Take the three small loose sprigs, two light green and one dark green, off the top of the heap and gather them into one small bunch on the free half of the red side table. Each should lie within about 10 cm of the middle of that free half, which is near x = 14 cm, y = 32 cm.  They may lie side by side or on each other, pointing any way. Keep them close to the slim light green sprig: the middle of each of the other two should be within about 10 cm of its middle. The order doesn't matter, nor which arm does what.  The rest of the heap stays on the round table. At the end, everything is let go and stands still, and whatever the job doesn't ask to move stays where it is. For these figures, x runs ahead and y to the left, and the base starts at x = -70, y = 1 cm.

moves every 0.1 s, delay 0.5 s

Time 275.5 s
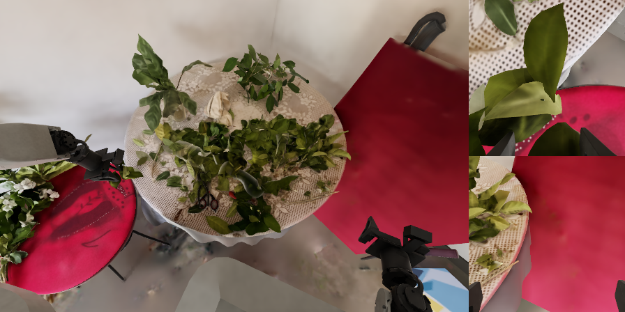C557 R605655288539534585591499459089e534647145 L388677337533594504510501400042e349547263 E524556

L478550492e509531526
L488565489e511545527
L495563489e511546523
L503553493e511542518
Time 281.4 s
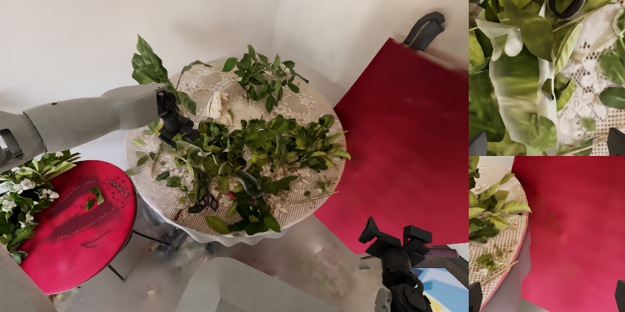C557 R605655288539534585591499459089e534647145 L446674373508600497442502418079e375587295 E524556

L532495514501506501500
L536495518502506501500
L541495519502507501500
L534495518502505502500
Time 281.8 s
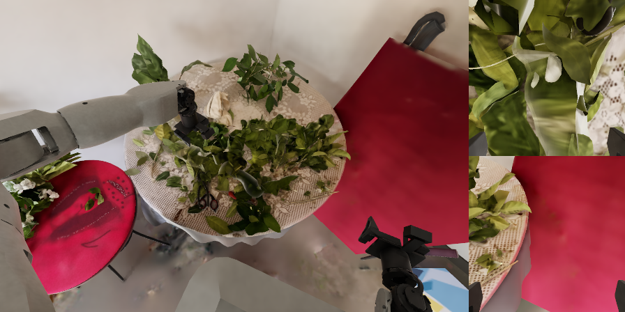C557 R605655288539534585591499459089e534647145 L459674379505600497437501423079e385593302 E524556

L528494511501504500500
L513496505
L500497504
L496498502
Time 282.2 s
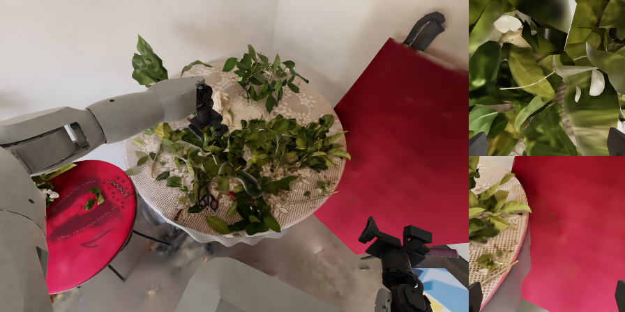C557 R605655288539534585591499459089e534647145 L471674385502600498430500428079e396598308 E524556

L497498501
L498498501
L498498501
L498499500
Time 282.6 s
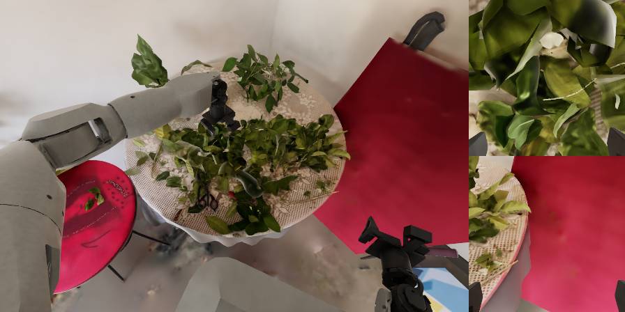C557 R605655288539534585591499459089e534647145 L481672389503600499427501432079e405600313 E524556

hold
hold
L500498500
hold
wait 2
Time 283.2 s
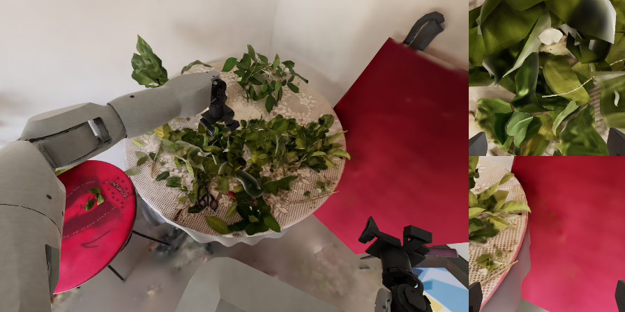C557 R605655288539534585591499459089e534647145 L481672389502600499427501432079e405599313 E524556

hold
L500506500500499500500
L499514500
L498529500499497500500
L499541498499496500500
L501544497499496500500
L501540496499497500500
L502530499
L502522499
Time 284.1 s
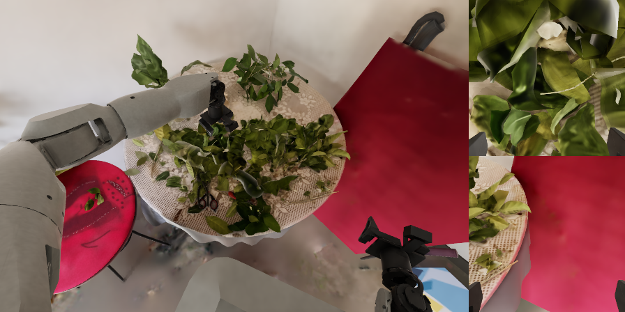C557 R605655288539534585591499459089e534647145 L479676390502600500428501431079e406601312 E524556

L503519499
L503518500
L503516500
L503513499
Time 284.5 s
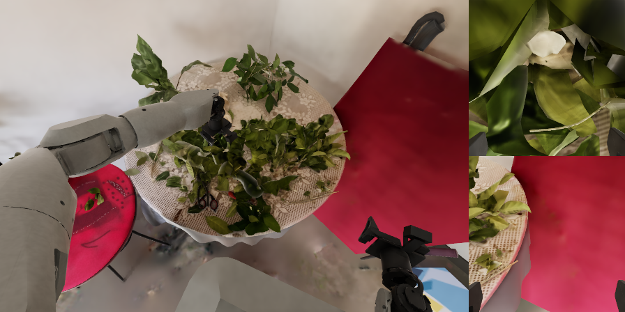C557 R605655288539534585591499459089e534647145 L478692389501600499431500427079e410606311 E524556

L503507498500499500495
L502502499499499500495
L502499500500500500490
L502499500500500500490
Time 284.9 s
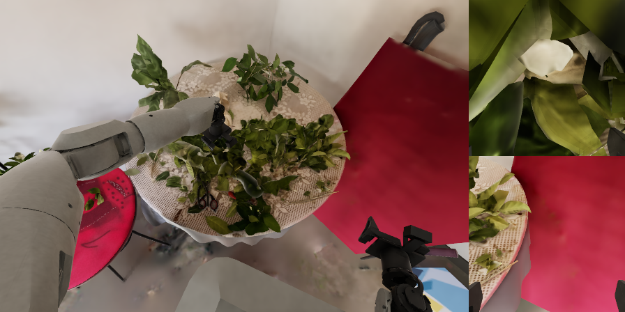C557 R605655288539534585591499459089e534647145 L478700390501600499432500427079e413609310 E524556

L502499500500500499490
L502498500500500499490
L501498500500500500490
L501498501500500500490
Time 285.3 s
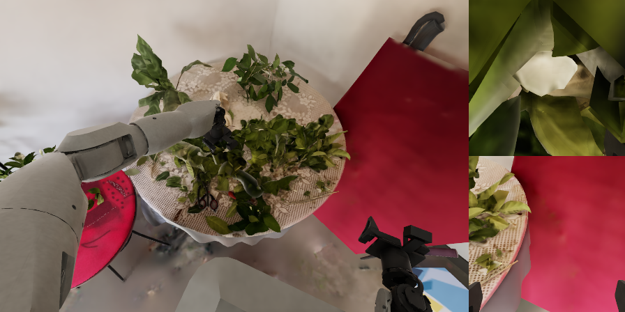C557 R605655288539534585591499459089e534647145 L478703389501600498432500427073e415611310 E524556

L501498500500500500490
L501498500500500500490
L500499500500500500490
L500498500500500500490
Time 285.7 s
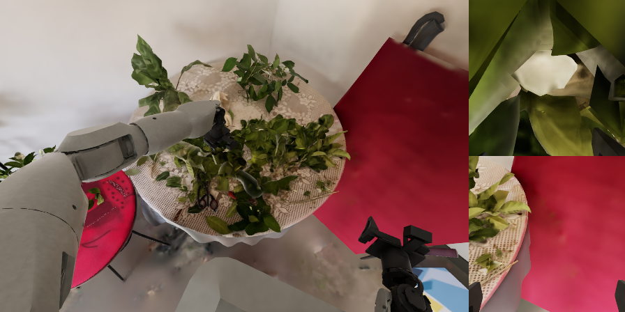C557 R605655288539534585591499459089e534647145 L478703389501600498432500427056e415611310 E524556

L500498500500500500495
L500498500500500500495
L500498500500500500495
L500499500500500500505
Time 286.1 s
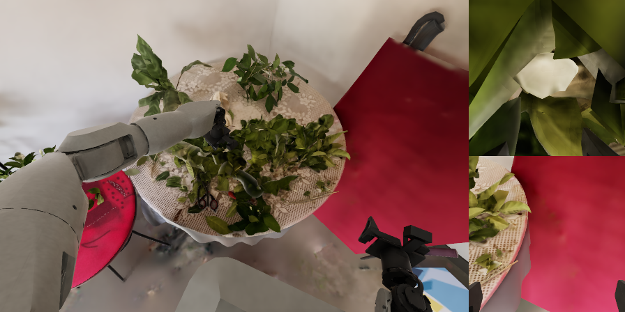C557 R605655288539534585591499459089e534647145 L478703389501600498432500427045e415611310 E524556

hold
hold
hold
hold
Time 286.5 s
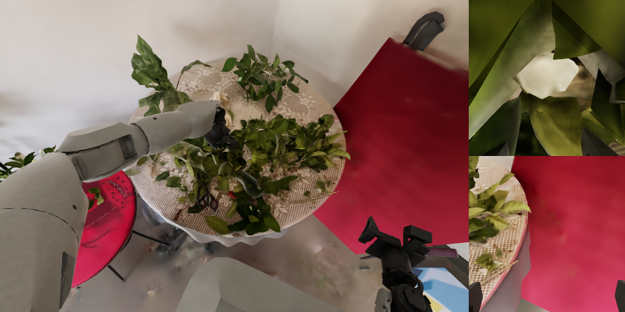C557 R605655288539534585591499459089e534647145 L478703389501600498432500427045e415610310 E524556

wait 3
L500498500
L500498500
hold
L500498500
L500489500
L500479500
L498458500
L496439502
L481441497502498499500
L478463496
L466474485500498501500
L471488482498498502500
L467489476499495500500
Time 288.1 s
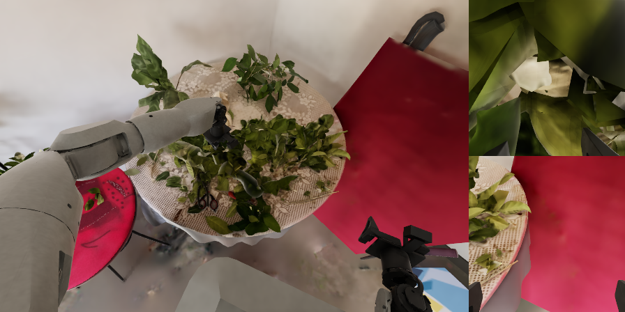C557 R605655288539534585591499459089e534647145 L479695387500600497431498428044e411608310 E524556

L471493485501493500500
L462491478500491500500
L467495483500493501500
L461497475499493501500e467485477
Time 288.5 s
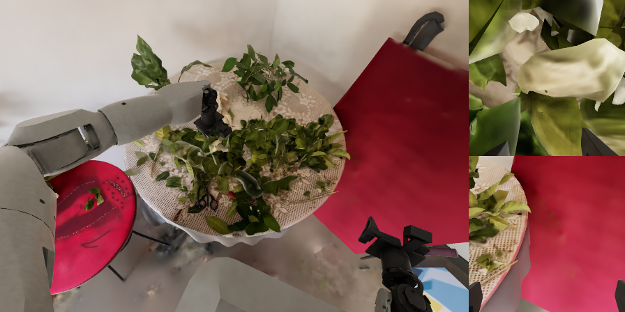C557 R605655288539534585591499459089e534647145 L471679385501600499433500426044e398600308 E524556

L470498483500494501500e476489482
L462500475500494501500
L468502477499495501500
L458501475499494501500
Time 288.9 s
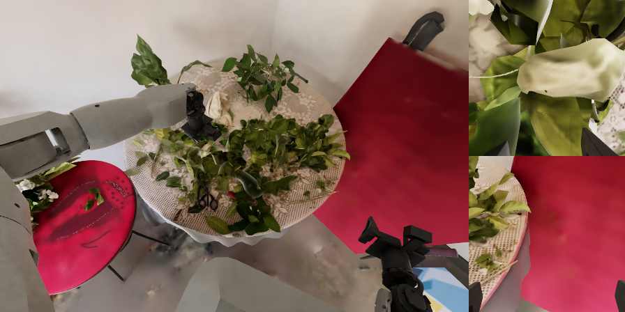C557 R605655288539534585591499459089e534647145 L460676377502600499440501420044e386595302 E524556

L470500483500495501500
L463497477500494501500
L470498483500495501500
L461500475499494501500
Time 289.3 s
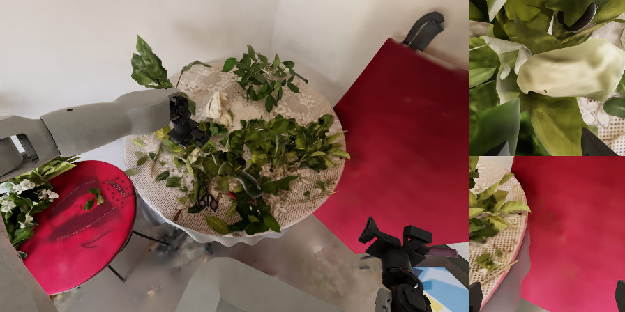C557 R605655288539534585591499459089e534647145 L449675369502600500446501416044e376590295 E524556

L468499482499495501500
L461499474499494501500
L470499481500495501500
L462499475499494501500
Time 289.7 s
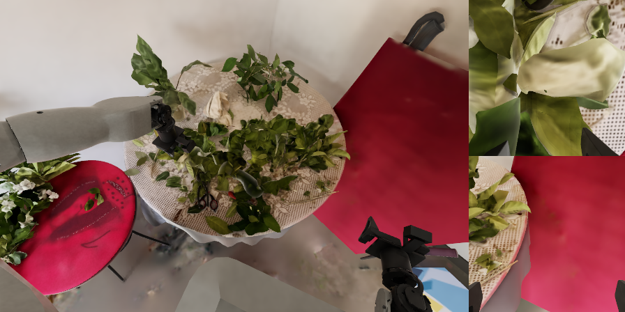C557 R605655288539534585591499459089e534647145 L438676362503600500452501412044e367581288 E524556

L469499481499495501500
L460499475499494501500
L470498483500496501500
L461497476499494501500
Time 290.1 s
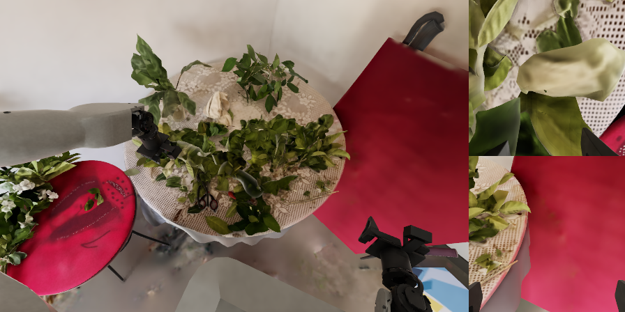C557 R605655288539534585591499459089e534647145 L426676354503600500459501409044e360571282 E524556

L471498482500495501500
L459498473499493501500
L448498468500492501500
L438497461499490501500
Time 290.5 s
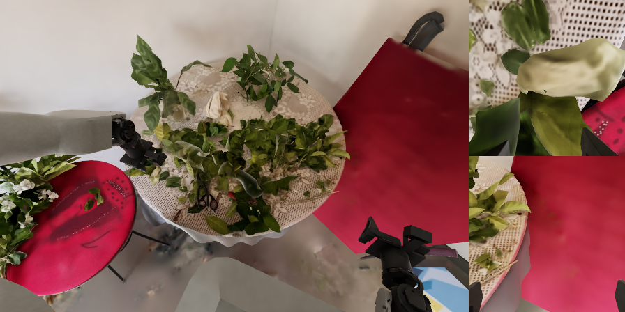C557 R605655288539534585591499459089e534647145 L413677346503600500467501406044e356560277 E524556

L432499460499489502500e500450489
L436500464500488501500e503457493
L437508462500487501500e503468496
L433515454498486502500
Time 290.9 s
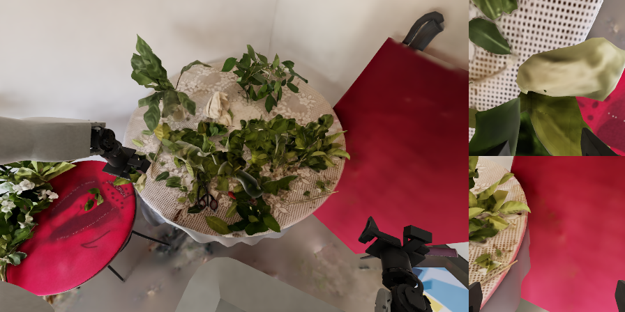C557 R605655288539534585591499459089e534647145 L401677337504600501475502403044e353549272 E524556

L446524465498492502500
L465530479
L489542494
L498550495
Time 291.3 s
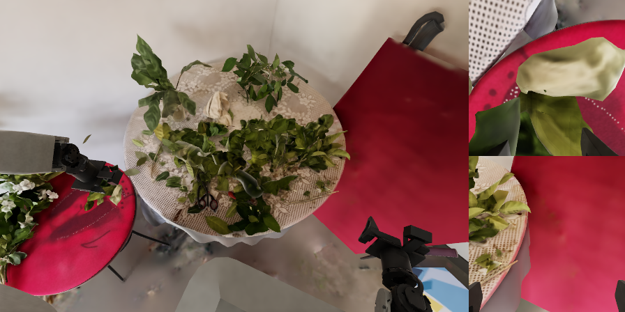C557 R605655288539534585591499459089e534647145 L380679324505600502489503401044e352535267 E524556

L505546496
L505538496
L502526498
L498518500
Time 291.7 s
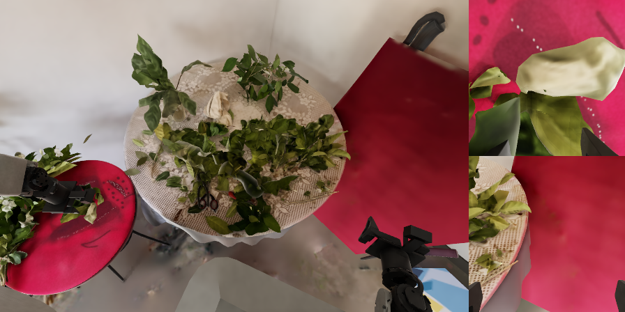C557 R605655288539534585591499459089e534647145 L359689312502600501500501400044e352535267 E524556

L499514500
L500512499
L500507499500501500516
L501502498500501500516
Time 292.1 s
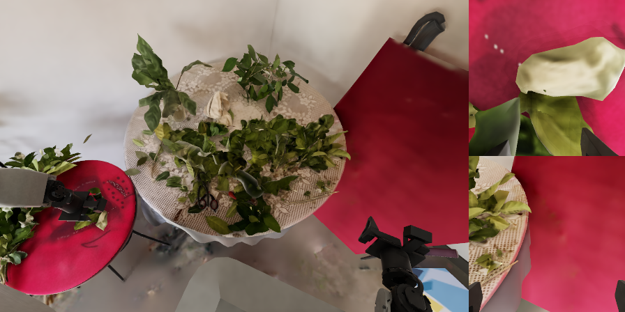C557 R605655288539534585591499459089e534647145 L361706310504600500500500400044e352551269 E524556

L499499498500500500510
L499498499
L499498499
L499498499
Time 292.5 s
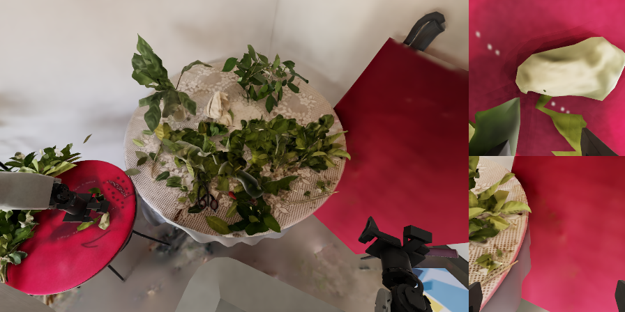C557 R605655288539534585591499459089e534647145 L360712311503600500500500400046e352556270 E524556

L499498499
L499498500
hold
hold
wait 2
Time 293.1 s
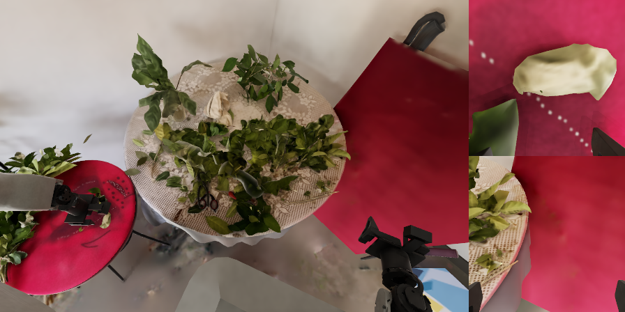C557 R605655288539534585591499459089e534647145 L360712311503600500499500400058e352557270 E524556

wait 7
L500490500
L500481500
L498460501
L497466501
L495458501
L497471502
L511459507
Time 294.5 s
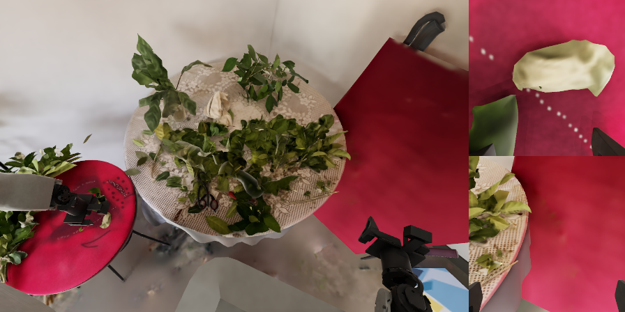C557 R605655288539534585591499459089e534647145 L360711310503600500499500400058e352555270 E524556

L519448515
L540450524501504500522
L546461534502507501522
L556479534501508500512
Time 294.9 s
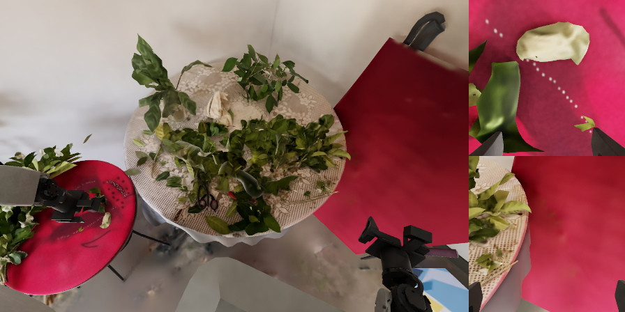C557 R605655288539534585591499459089e534647145 L359698309503600500499500400058e352543268 E524556

L562488530500508499500e502516513
L563495531500508499500e502527516
L561499528499508499500
L558504523498507500500
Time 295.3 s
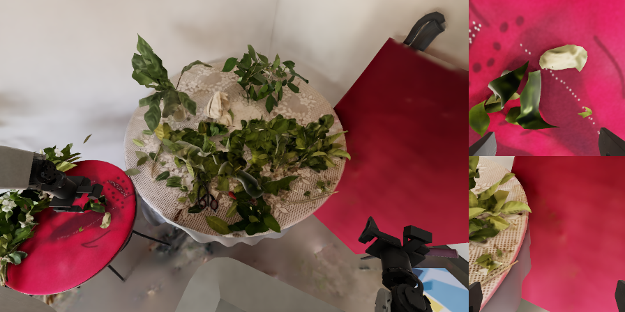C557 R605655288539534585591499459089e534647145 L369681316502600500496500400072e353532267 E524556

L561502529499507499500
L541501520500504498500
L537500520501503498500
L522499514
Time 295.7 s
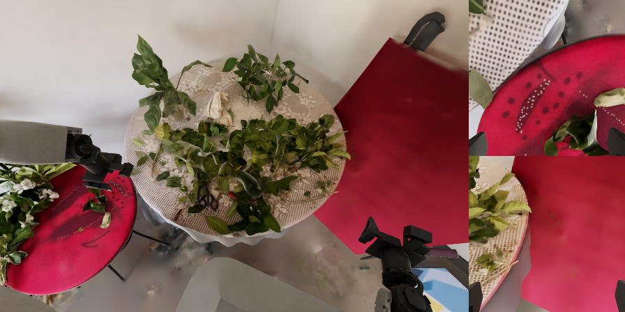C557 R605655288539534585591499459089e534647145 L393674333502600502484502401079e353538271 E524556

L534499520501503500500
L530498516500503500500
L538497522501504499500
L531498517500503499500
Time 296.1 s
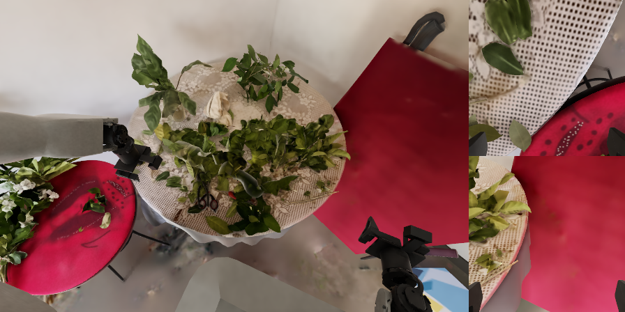C557 R605655288539534585591499459089e534647145 L413675341503600500475500403079e355556276 E524556

L536498522501503499500
L532497517500503498500
L538496523501504498500
L531496518501503499500
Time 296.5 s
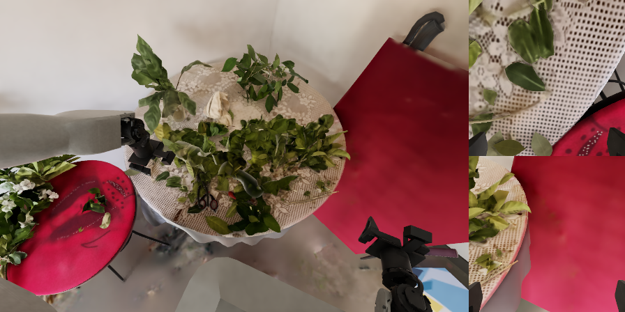C557 R605655288539534585591499459089e534647145 L423676347502600499470499404079e358568279 E524556

L537496524502503499500
L532496516500503499500e522528511
L539496522501504499500e529532515
L532498516500503499500
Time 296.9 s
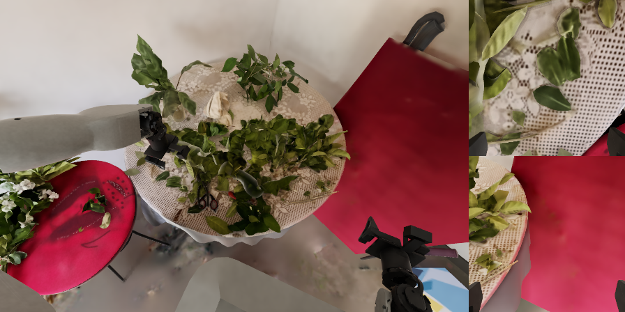C557 R605655288539534585591499459089e534647145 L434676354502600498466499406079e364580283 E524556

L538500518499504499500
L531496517500504499500
L543493527501505499500
L554494531500506499500
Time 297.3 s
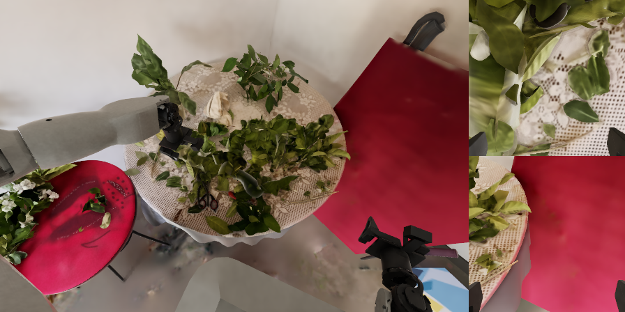C557 R605655288539534585591499459089e534647145 L446674363502600500462501408079e372591288 E524556

L566494539501507499500
L576492540501508498500e570519535
L577491541501509499500e575513536
L578491542501509499500e580507536
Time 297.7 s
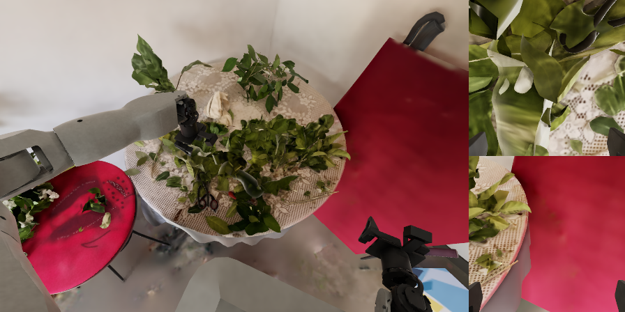C557 R605655288539534585591499459089e534647145 L458675369502600498457499410079e383601295 E524556

L572491540500508499500e576501532
L568491536500507499500e573496529
L552491527501505499500e556493521
L537491518501504499500e538493514
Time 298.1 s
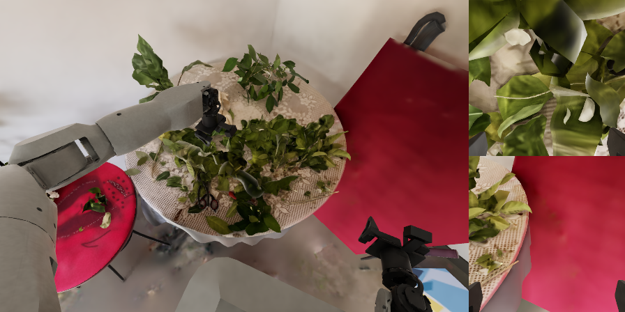C557 R605655288539534585591499459089e534647145 L477675381502600498450499414079e401607305 E524556

L517493509
L502496505
L496500502
L497500500
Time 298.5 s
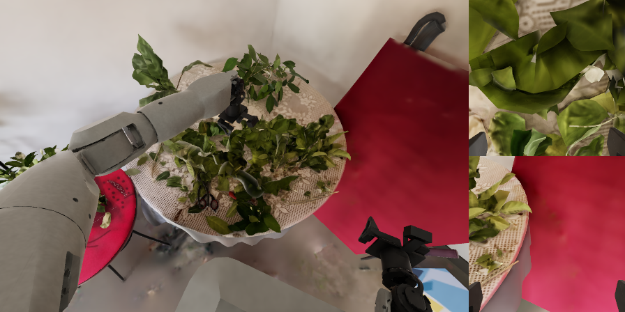C557 R605655288539534585591499459089e534647145 L498674394502600498442499418079e423609314 E524556

hold
hold
hold
L501498500
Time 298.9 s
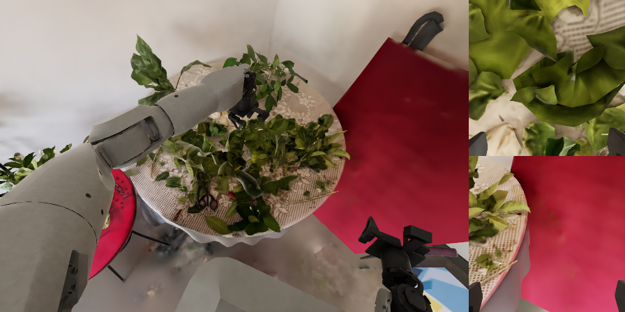C557 R605655288539534585591499459089e534647145 L506671397503600499440501420079e432607318 E524556

L501498500
hold
L500498500
hold
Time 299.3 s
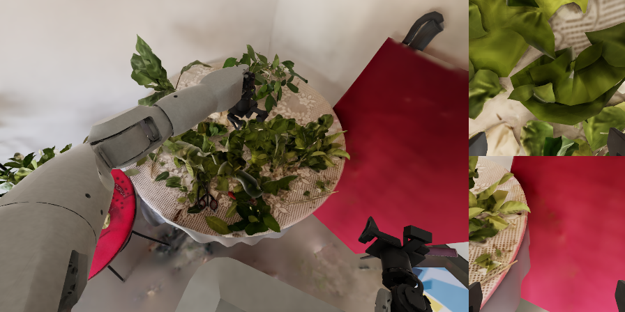C557 R605655288539534585591499459089e534647145 L505672397503600499440501420079e431608318 E524556

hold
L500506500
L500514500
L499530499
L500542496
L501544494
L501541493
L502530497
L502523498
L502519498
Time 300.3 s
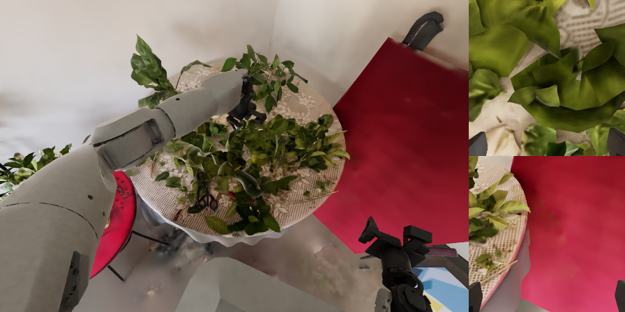C557 R605655288539534585591499459089e534647145 L504679399503600500441502420079e433609317 E524556

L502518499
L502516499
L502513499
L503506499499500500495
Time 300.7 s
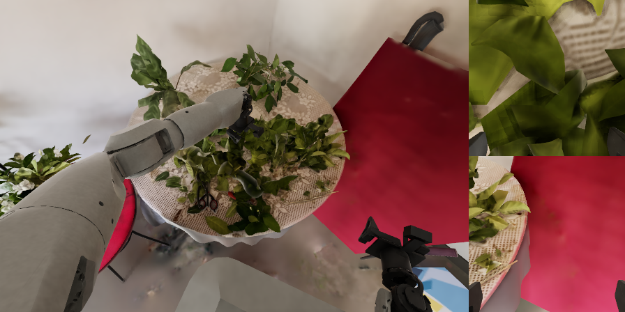C557 R605655288539534585591499459089e534647145 L504695397502600499440500420079e438614314 E524556

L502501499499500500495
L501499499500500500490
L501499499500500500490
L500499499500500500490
